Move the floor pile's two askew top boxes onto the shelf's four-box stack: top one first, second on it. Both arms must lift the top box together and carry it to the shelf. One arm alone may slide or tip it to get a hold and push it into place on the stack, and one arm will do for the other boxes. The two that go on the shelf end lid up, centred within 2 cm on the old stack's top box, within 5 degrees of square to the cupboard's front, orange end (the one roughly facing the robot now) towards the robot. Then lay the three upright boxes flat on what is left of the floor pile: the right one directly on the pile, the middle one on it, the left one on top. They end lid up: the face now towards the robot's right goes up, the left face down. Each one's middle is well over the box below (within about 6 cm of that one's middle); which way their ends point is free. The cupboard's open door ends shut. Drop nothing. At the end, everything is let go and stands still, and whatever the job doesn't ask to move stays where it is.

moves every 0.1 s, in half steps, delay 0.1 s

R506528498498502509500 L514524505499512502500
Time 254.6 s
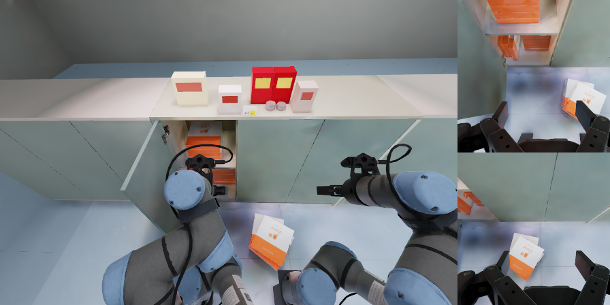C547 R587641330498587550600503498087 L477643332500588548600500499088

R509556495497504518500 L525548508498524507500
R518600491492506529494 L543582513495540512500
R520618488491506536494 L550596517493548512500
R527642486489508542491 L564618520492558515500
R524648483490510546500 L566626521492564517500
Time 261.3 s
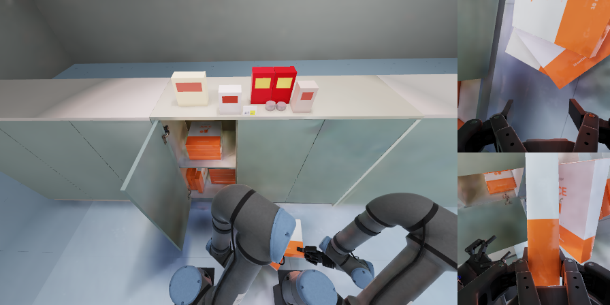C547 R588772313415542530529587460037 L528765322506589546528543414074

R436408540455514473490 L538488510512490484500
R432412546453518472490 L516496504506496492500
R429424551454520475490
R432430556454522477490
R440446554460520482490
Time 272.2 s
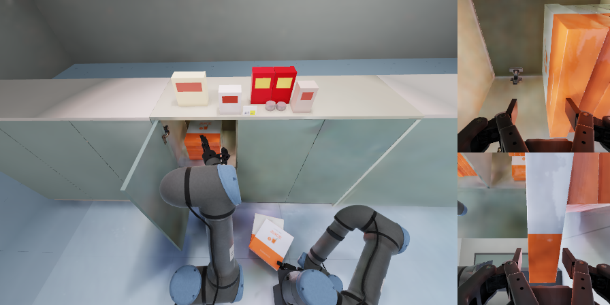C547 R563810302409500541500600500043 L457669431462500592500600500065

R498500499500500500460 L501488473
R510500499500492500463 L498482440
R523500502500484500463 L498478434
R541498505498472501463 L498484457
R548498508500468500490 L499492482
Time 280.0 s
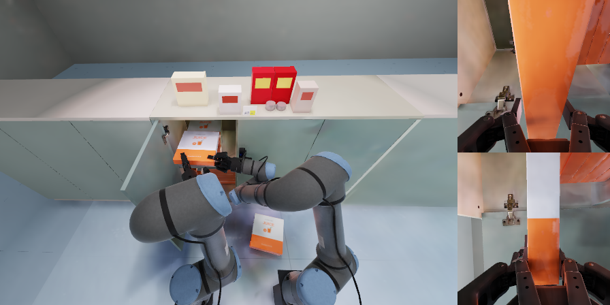C547 R469669391403501525500600496037 L437668397461503592500600496040

R502500499500500500532 L500502500500500500461
R529498492500500500531 L500502500500500500464
R556498485500500500523 L500502500500500500464
R597500475500500500510 L507502525498496501464
R616502468 L513500548498492501490
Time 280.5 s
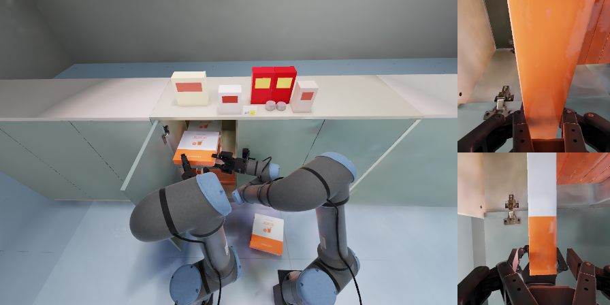C547 R477669389403501525500600496068 L437669397461503592500600496037

R627530463501504489494 L518500580496488501490
R624554460503508481494 L515500593498488501490
R613594458505514465484 L510502605498492501490
R604612457505518459489 L507502606500494500490
R594624457504520455481 L501502595
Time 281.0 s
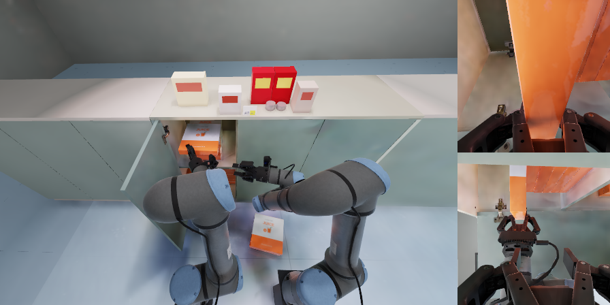C547 R504683380407518533518598497050 L440669418454505589500600494037

R593620460504520455490 L504502588
R580604466504516462485 L501502549502498499528
R569588471504514468493 L502500522502498499528
R539548483502508483494 L504500484502500499528
R517520493500504494500 L507500471502504499521
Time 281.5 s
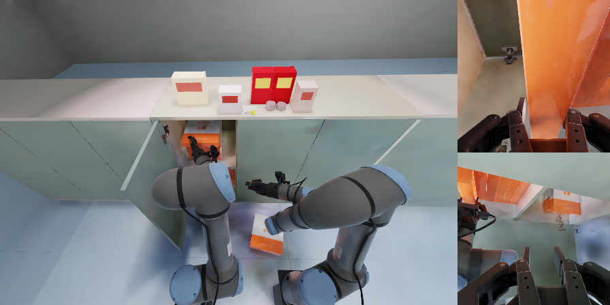C547 R521706373420541544543590495034 L440669429452504588500600495057

L522502444504510499509
L532500429506514500500
L541490431506514500500
L539480446506512500500
L541454474504506499500
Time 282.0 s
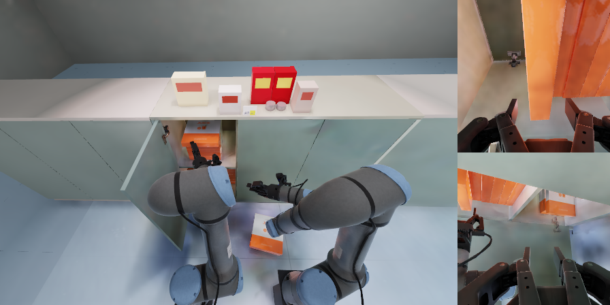C547 R521705373420541544543590495034 L447668416460501592500600499065

L542436493
L528448503
L511476501
hold
hold
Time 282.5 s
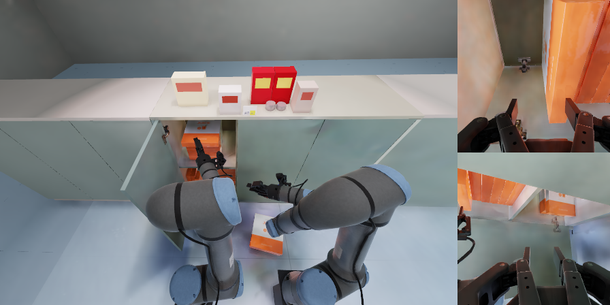C547 R521706373420541544543590495034 L452660415462500592500600500065

L511500511
L521500525
L519500547
L508502558
L502502566
L501502564
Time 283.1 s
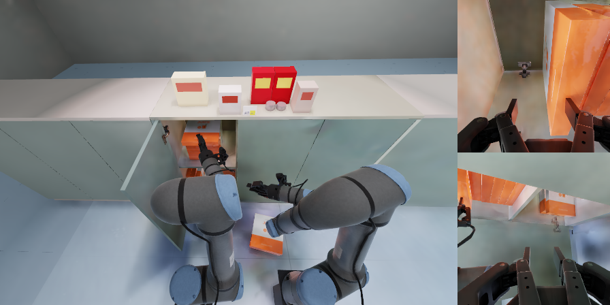C547 R521706373420541544543590495034 L455660424461500592500600500065

L501500556
L500502546
L502496506
L500492471
L498484440
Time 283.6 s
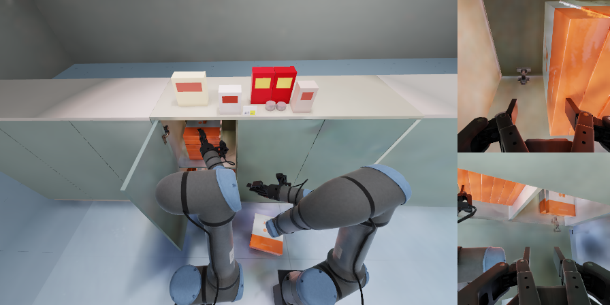C547 R521706373420541544543590495034 L455660430461501592500600499065

L496480435
L498486455
L500494479
L500498500
hold
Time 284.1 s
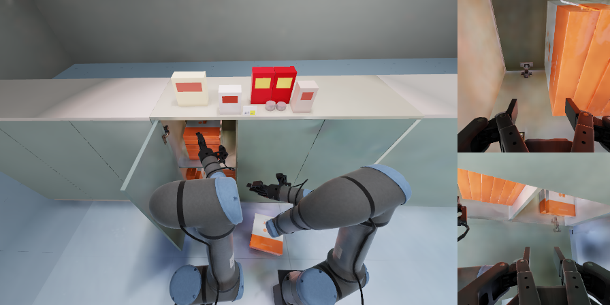C547 R521706373420541544543590495034 L455657422461500592500600500065

hold
L495480483494500500500
L490458465487500497500
L483428438478498496500
L480414429476498494500
L474398414469498494500
L471392409467500493500
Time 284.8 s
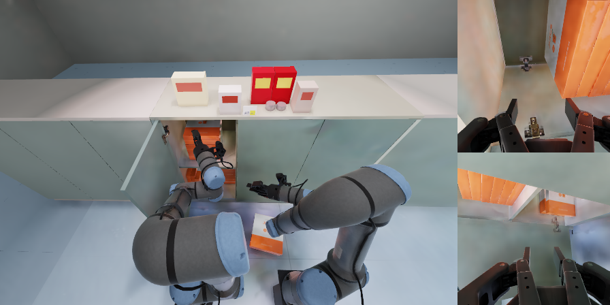C547 R521706373420541544543590495034 L451643410461517590504599483065

L462388401464500491500
L458390400467500493500
L443400400467502493500
L435404400469506492500
R484522509504500501500 L419418402470508490500
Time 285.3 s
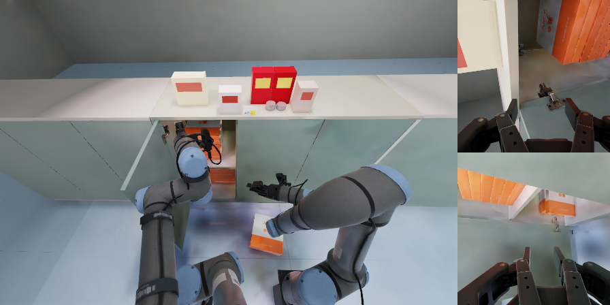C547 R521706373420541544543590495034 L440619387464544583510590457065

R465542516508498500500 L411424404472510489500
R440576529513498501500 L396440408476512488500
R427588535516498500500 L390448410478514487500
R414610540520500499500 L381464415482514488500
R408614542522498498500 L379472415484516488500
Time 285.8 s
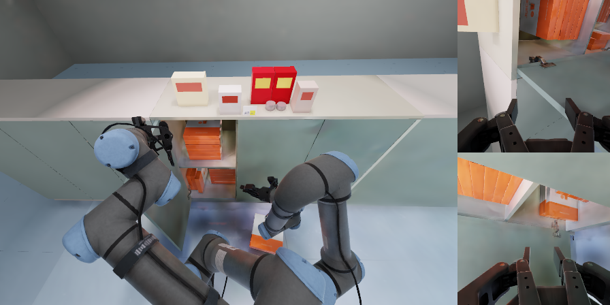C547 R509721379420536548543590505034 L417606366477562575513578439065

R405620545522498498500 L379492409489516489500
R403618546523498500500 L385502401491516490500
R399616549522502498500 L399524391498514494500
R398612551524504496500 L410536386503512497500
R394602558522508490500 L432556380512510499500
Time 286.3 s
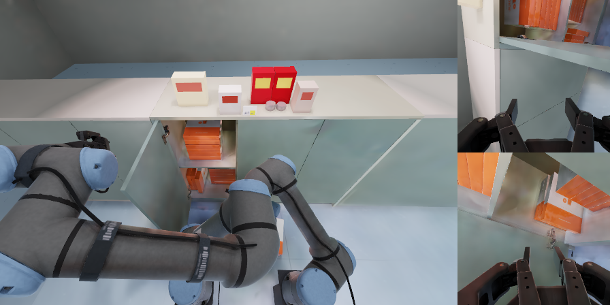C547 R487748390421528554545587521034 L393608343490567574511574434065

R390594561522512488500 L444566379515508500500
R385576571519522480500 L459578381519508501500
R381562579520530476500 L465584381519506503500
R378532590518544466500 L471588381522506504500
R377514596515552463500 L471588379522504504500
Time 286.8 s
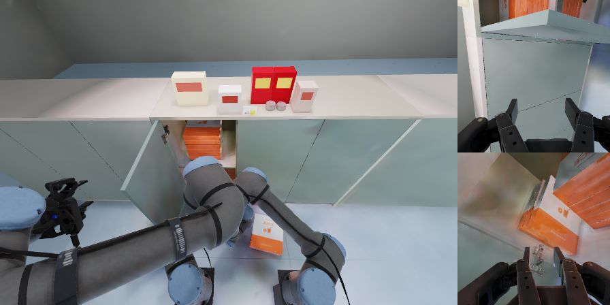C547 R461765407438530572563574524034 L383625316494556583506583444065

R387500600511550464500 L471588379523506502500
R394496606510540470500 L471586381523506502500
R421502599506524484500 L474584385521506502500
R442510591504512491500 L475582389521504502500
R473510553 L477572403518504503500
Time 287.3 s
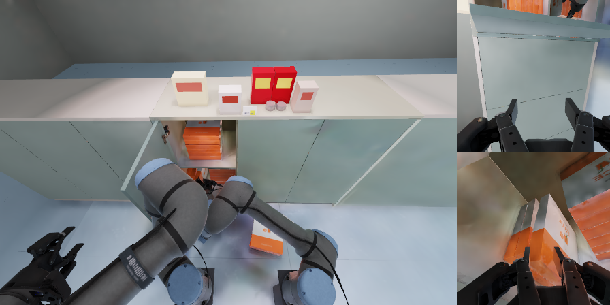C547 R440766430467534588581558507034 L376645289496541591502591459065

R490504524 L481560418515504502500
L490534455509502502500
L497514480
hold
hold
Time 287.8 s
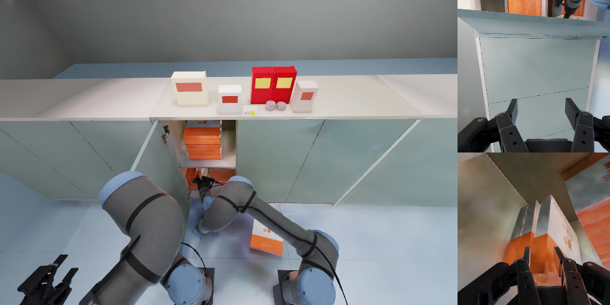C547 R439766433468535588581558507034 L374652279497534594501594466065

hold
R496512509
R495524520
R497530518
R503526510
R502516501
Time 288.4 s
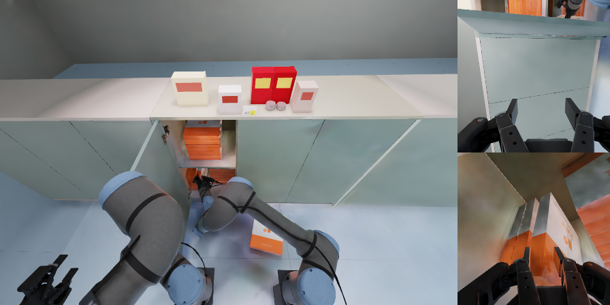C547 R438770435468534588581558507034 L374652279497534594501594466065

R501510502
R501504502
R502504501
R502504499
R502504501
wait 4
R518506497497502505500
R534508497497504511500
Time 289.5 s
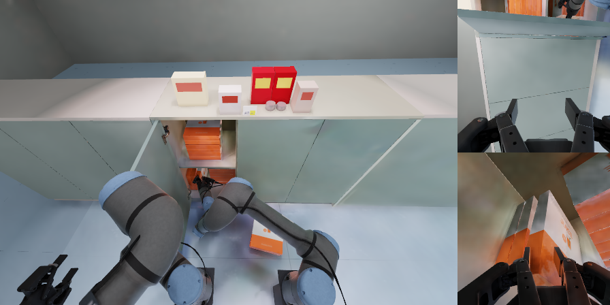C547 R438771435467534588581558507035 L374652279497534594501594466065

R552510494496506516500
R556510493496506516500
R548510493497506511500
R534508495496504507500
R520500497
